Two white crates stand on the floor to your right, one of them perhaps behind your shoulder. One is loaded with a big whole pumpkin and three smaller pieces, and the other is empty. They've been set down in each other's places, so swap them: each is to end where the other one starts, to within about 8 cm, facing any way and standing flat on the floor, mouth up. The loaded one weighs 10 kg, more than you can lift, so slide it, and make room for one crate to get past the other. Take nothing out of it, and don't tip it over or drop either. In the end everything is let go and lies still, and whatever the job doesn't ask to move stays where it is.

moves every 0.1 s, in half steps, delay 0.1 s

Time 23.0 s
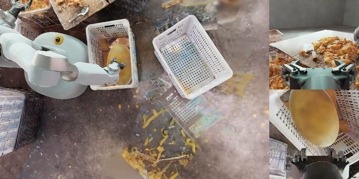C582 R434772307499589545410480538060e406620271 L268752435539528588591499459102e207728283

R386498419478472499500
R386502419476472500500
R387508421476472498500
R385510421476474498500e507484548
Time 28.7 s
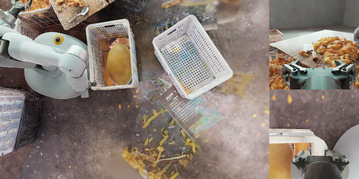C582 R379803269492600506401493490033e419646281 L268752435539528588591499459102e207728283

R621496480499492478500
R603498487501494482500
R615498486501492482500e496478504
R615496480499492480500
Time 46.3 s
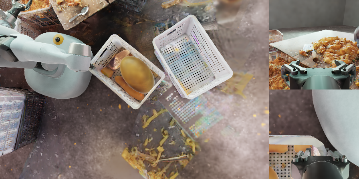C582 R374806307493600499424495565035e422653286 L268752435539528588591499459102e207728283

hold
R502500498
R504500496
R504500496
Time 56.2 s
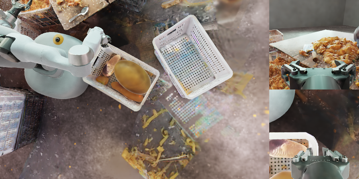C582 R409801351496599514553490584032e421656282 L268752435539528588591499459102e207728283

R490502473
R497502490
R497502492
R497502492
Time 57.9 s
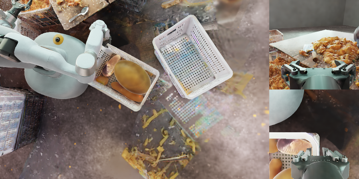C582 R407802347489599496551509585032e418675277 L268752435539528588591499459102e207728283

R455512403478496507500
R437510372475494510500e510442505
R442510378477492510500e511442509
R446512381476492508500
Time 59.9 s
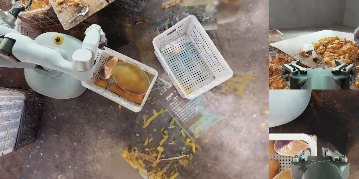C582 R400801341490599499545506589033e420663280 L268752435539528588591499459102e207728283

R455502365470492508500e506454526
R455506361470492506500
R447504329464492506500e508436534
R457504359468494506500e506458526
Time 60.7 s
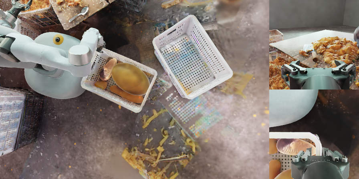C582 R398802342489599500544505590034e421657282 L268752435539528588591499459102e207728283

R452500321462490505500e507430542
R458498356468492506500
R452498323460492507500e507438540
R461500358468494506500
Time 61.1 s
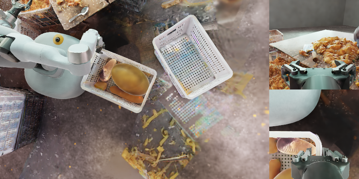C582 R397801339489599501541504591033e421655283 L268752435539528588591499459102e207728283

R454496325462494505500e505436542
R463500358468494504500e504464528
R456494323462492505500e505434544
R460500348464496506500e502462528
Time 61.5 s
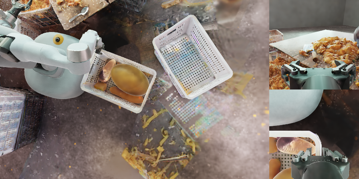C582 R395801335490599499539505592033e421653284 L268752435539528588591499459102e207728283

R463502358468494506500e502470524
R462504354468494504500
R458500320462492505500e503444540
R462504354468496506500e502472524
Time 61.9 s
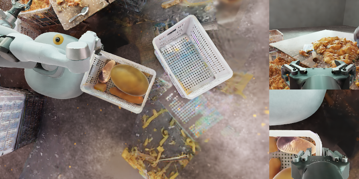C582 R395801337490599501539503592033e421652285 L268752435539528588591499459102e207728283

R458502316460494505500e502452536
R463502340464496506500e502466526
R463504338464496506500e502470526
R467506360466498506500
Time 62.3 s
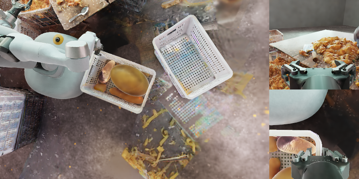C582 R394800336490600500536503593033e422650286 L268752435539528588591499459102e207728283

R462506322460498507500e502462530
R467500358468498504500
R462500320460498507500e500458532
R468500356468498506500
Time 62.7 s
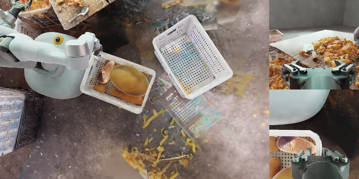C582 R393800334490600500535503593032e422649287 L268752435539528588591499459102e207728283

R464500320460498507500e500460530
R470500356468496504500
R464496320460498505500e500458530
R468496356468498504500e499476516
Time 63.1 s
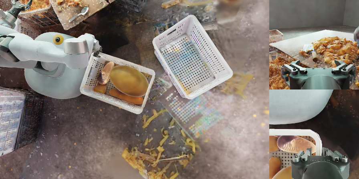C582 R392800332490600500534503594033e422648288 L268752435539528588591499459102e207728283

R466494320460498505500e498462526
R470494344464500506500e499470520
R471498358468498504500
R470496324460498505500e498466524
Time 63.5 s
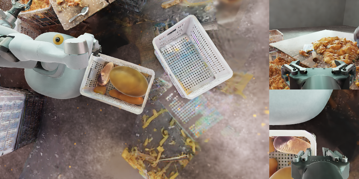C582 R390799327490600498532505595033e422648288 L268752435539528588591499459102e207728283

R474500349464502504500e499484510
R477502361468500504500e499486512
R474500357468498504500
R472498315460498505500e498466526
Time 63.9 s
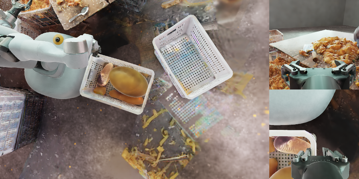C582 R389800326490599497531506595033e422647289 L268752435539528588591499459102e207728283

R476494345464500504500e497474516
R476496353470498504500
R476494319464500502500e498460530
R478494345466500504500e497474516
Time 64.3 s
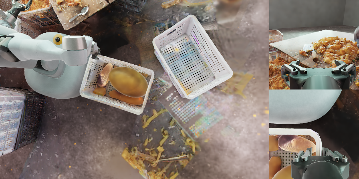C582 R389799328490599498530505595032e422645291 L268752435539528588591499459102e207728283

R476490319464500502500e496458528
R478492357470500502500
R478490319462500503500e496458530
R480490347466500502500e497474516
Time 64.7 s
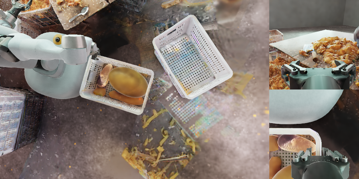C582 R388799327490599498530505595032e422644292 L268752435539528588591499459102e207728283

R478486321462500503500e496456528
R481488359468498502500
R488494348466502502500e497478518
R486496375472500502500e499486508
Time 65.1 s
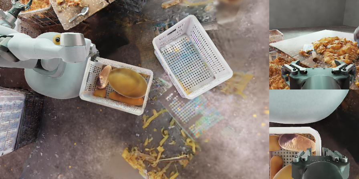C582 R387798324490599498528505596032e421642293 L268752435539528588591499459102e207728283

R485494337464500502500e497476518
R484494353468500502500e497482514
R486494351468500500500e497482514
R485496363470500502500
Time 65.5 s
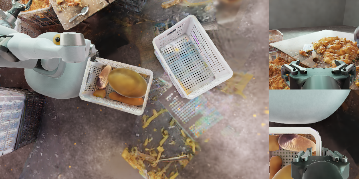C582 R386798323489599498527505596033e421642293 L268752435539528588591499459102e207728283

R486494325464500500500e497474520
R486490351466500500500e497480512
R487490359472500500500
R488494322464500500500e497474522
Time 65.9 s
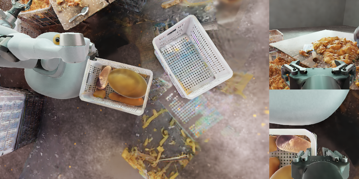C582 R385797319490599496526507596032e421642293 L268752435539528588591499459102e207728283

R486494349468500502500e497486512
R486492323464500500500e495476520
R483492359470502502500
R484490321462500501500e495474522
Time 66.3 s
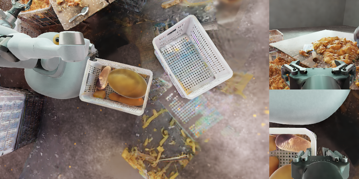C582 R385797318490599496525506597032e421641294 L268752435539528588591499459102e207728283

R484486349466502502500e497480514
R484482323462500501500e494468524
R485488359468500500500
R488482320462500501500e494468526
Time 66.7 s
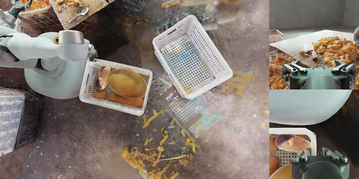C582 R385796316491599496524506597033e421640294 L268752435539528588591499459102e207728283

R485488361470500502500e497486508
R486482317462498501500e494468524
R486484347466500500500e495476518
R490478320462500501500e494464526
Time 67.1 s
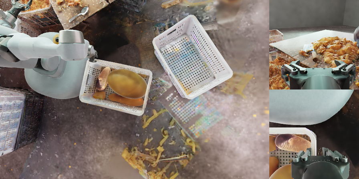C582 R384796315490599497523505597033e421640295 L268752435539528588591499459102e207728283

R488482356468500500500
R500486344464502498500e495480518
R495492370470500500500e498492506
R496490354468502500500e497486516
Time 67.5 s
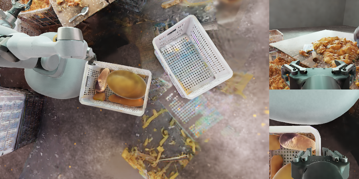C582 R382796312490599495521507598032e421638296 L268752435539528588591499459102e207728283

R497492366470502500500
R501486328464502498500e495476522
R498484356468502498500e495480516
R501488366472500500500
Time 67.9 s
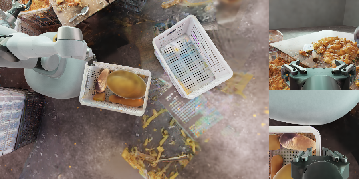C582 R381796315489599496521507598033e421638297 L268752435539528588591499459102e207728283

R505482327466500498500e494468528
R501484368472500498500e497482512
R507480331464502496500e493472520
R501486368470502498500
